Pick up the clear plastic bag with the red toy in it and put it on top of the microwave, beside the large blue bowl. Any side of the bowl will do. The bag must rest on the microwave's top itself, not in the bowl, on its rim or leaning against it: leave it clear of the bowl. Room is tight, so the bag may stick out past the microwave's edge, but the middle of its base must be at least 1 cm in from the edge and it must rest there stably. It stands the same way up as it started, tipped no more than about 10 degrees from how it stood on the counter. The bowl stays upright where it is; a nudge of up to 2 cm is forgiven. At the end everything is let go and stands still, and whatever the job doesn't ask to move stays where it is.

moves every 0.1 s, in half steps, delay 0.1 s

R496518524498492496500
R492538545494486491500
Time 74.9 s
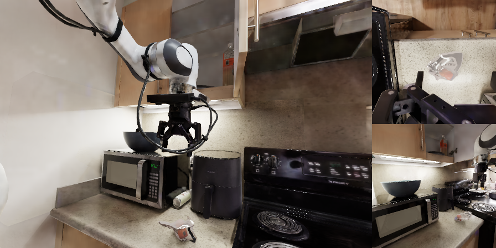C495 R492517370494600499411495545087e431432272

R491552566492480487500
R490562577490474486500
R494566582488474485500
R500560581488474485500
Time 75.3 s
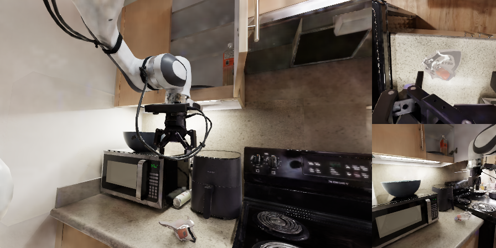C495 R490524378498600496407500537087e433432278

R502556585488474485500
R503554588489474483500
R503552588491474485500
R502552589491474485500
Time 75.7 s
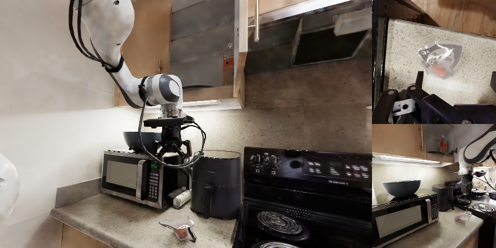C495 R488535389507599490403509523087e437432291

R502554589489474483500
R502554589489474483500
R502558589489474483494
R502560589489474483494
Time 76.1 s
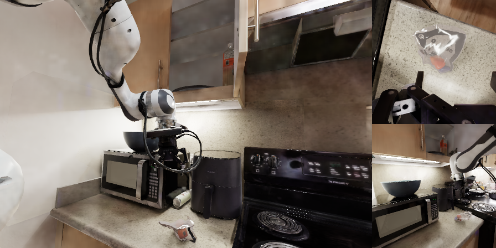C495 R486544400516598486402517508086e440434303

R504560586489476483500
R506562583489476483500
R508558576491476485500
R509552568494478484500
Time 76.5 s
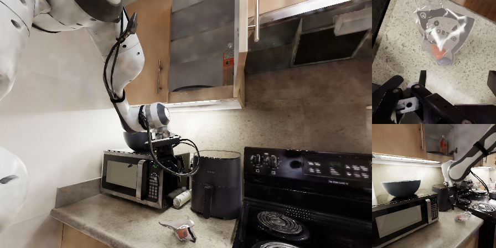C495 R486553409525595483403524493081e442438315

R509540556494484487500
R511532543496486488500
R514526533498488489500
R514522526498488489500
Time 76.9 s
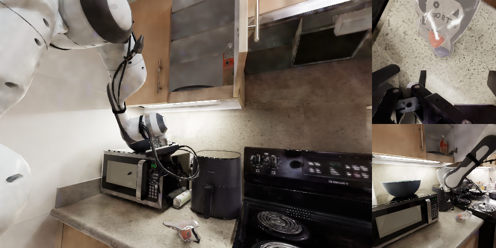C495 R486560414531593481405528484081e443442323

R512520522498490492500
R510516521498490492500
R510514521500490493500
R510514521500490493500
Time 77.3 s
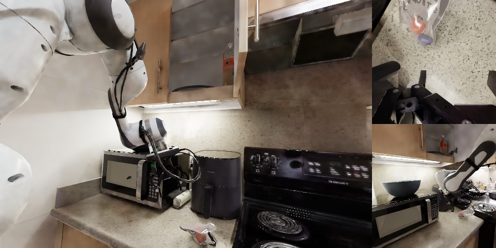C495 R488564415535592481407531478081e444443325

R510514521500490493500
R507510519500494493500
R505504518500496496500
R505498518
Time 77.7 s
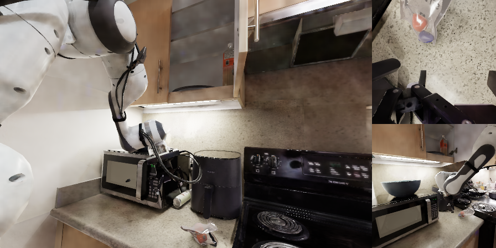C495 R488566415537591481409532475081e444444327

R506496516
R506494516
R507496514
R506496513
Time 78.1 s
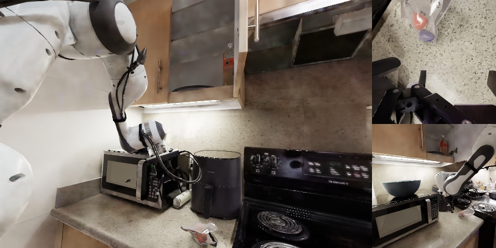C495 R488566416537591482409532475081e444444327

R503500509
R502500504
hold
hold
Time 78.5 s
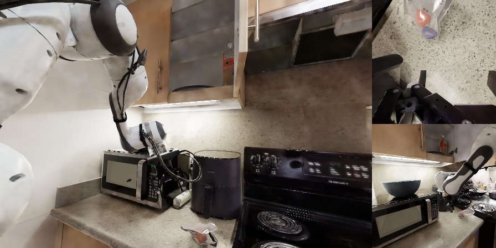C495 R489565417538591482409533474081e444445328

hold
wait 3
R521512483500496500500
R542526468500494500500
R558538454500492500500
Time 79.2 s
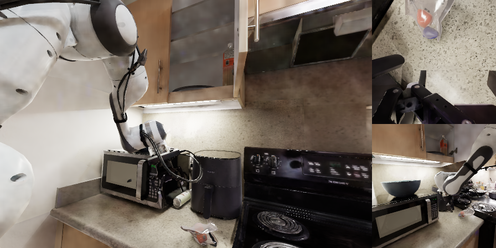C495 R491566417539590483410535474081e445445328

R565546444499490502500
R567550441498488503500
R564546442497486505500
R557556449497488505500
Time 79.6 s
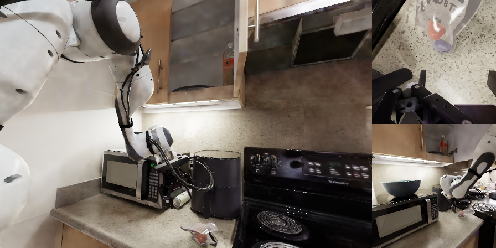C495 R502573410541590484411536472081e447445328

R549566458498490503500
R539570466498492503500
R525556476498492503500
R518550483500494504500
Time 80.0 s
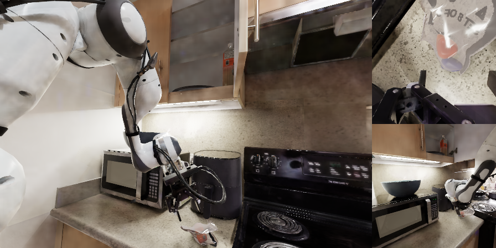C495 R509582405541590485412535469081e450447330

R516542486
R515538488
R515534488
R514530490
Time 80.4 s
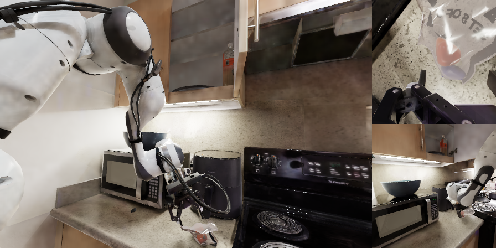C495 R511587404541590485412535468081e452450332

R513526492
R512522493
R510520495
R512520496
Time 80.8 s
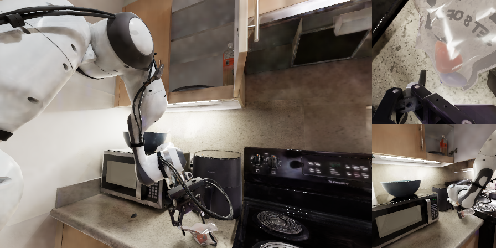C495 R512591403540590485412534467081e453451334

R512518496
R511514498500502500460
R507510500502502501460
R506506502502502501460
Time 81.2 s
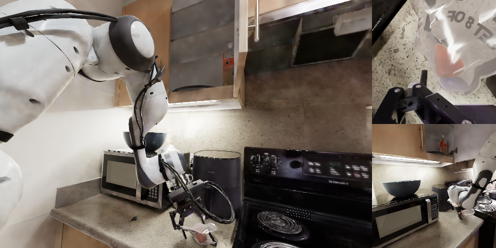C495 R513593402540590485412534467073e454452335

R504502500502500501460
R506502499501500503460
R504502498501500503460
R502504497499500502460
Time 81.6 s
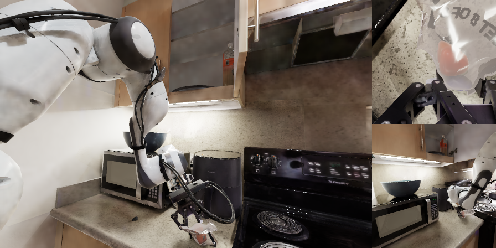C495 R514593403541590486412534468043e454453335

R499504497499500502460
R497504498499500502460
R496504500
R496504500
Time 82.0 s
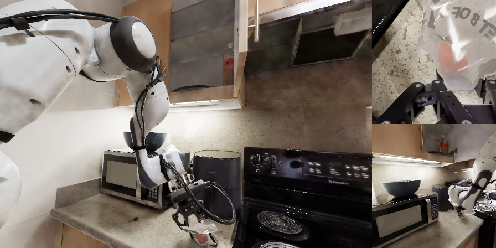C495 R514593403540590486412534468043e455453335

R496504500
R497504498
R497504498
R497504498
R497504498
R497504498
R497504498
R497504498
R497504498
R497504498
R497490498
R498478496
R496430500499486502490
R494384501499472502490
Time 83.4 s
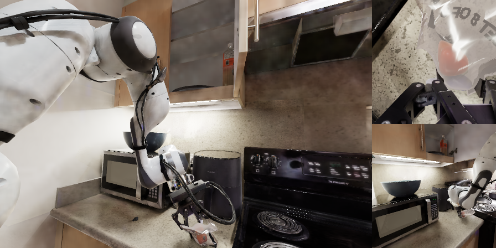C495 R514593403540591486412534467043e455452334

R488348507500458500490
R480328506500452500490
R465334503498450499490
R453350506498448499490
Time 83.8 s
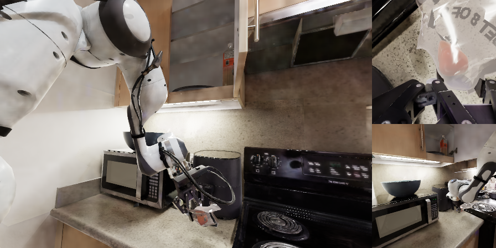C495 R513574410542590496422534447042e452445325

R444370509497448501490
R441384514497448501490
R442392520499448502490
R443394522499448502490
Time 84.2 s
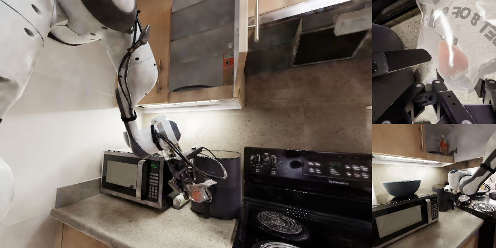C495 R505559415542590507440534428042e447439316

R443394525501448503490
R445394526502446501490
R445394529502446501490
R444396531502446501490
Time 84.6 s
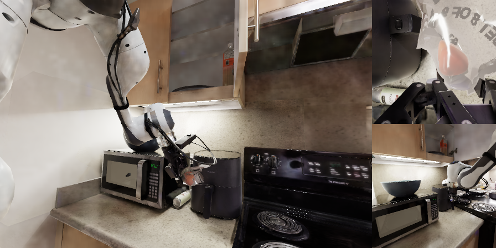C495 R499547421539591516458533415042e443436310

R442396534503446502490
R443394540504444500490
R443394544504444500490
R443396547504444500490
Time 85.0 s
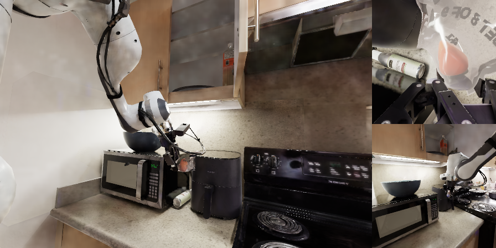C495 R491535428533591525483532407042e440434305

R443402551503446502490
R444408554502446501490
R446418558500446500490
R445426562500446500490
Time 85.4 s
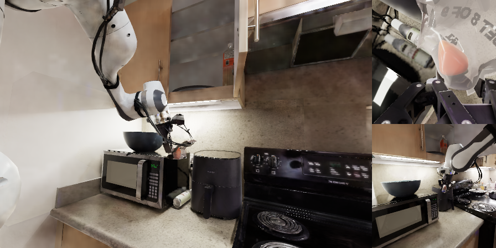C495 R482522437523590536513534407042e439434304

R460446548499462502490
R464464560499464502490
R463476571499462502490
R468482568500466504490
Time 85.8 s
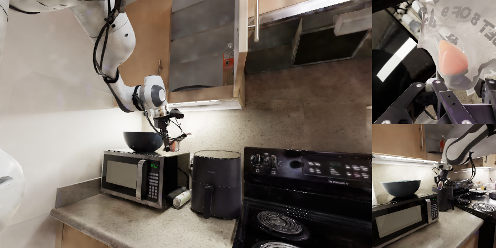C495 R476516445516590540532533411042e439435306

R467490576500466504490
R469496580501466503490
R469498580501468503490
R475496565501476503490
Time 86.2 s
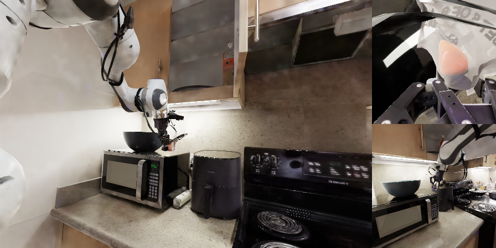C495 R472518455509590542546533418042e441437314

R479496555501480503490
R481496547501482503490
R483494541501484503490
R483492537501486503490
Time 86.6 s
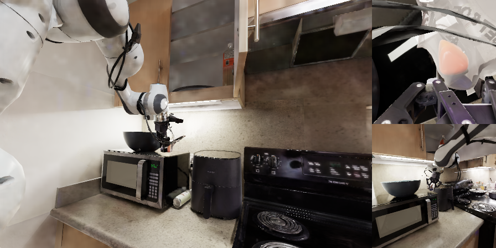C495 R469520462506591542553533422041e442440320

R487488527501490503490
R490490520501492503490
R491492513501494503490
R491496511501494503490
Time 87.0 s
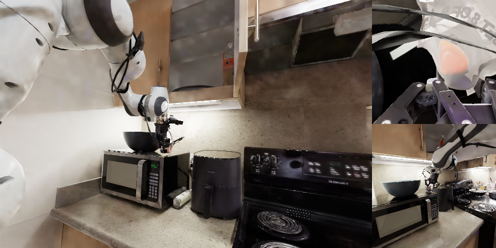C495 R469522465504591542556533424041e443442323

R491498511
R492496509
R492496509
R491496506
